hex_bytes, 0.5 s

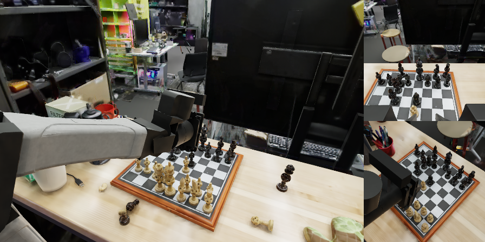R 36 358 523, 36 37 86, 92 0 -38, 29. Camera 566, 1 49 87, 100 -3 0

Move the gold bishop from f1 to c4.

3DA7E777271D6838ADA21
